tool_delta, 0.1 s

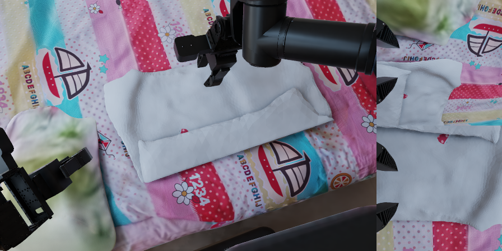R 48 826 414, -23 97 -1, -30 -6 95, 49. L -241 708 152, 19 81 55, 85 -42 32, 45. Camera 929, 0 95 31, 100 0 0

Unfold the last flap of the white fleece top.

R487465503503502499501 L500500500500500500501
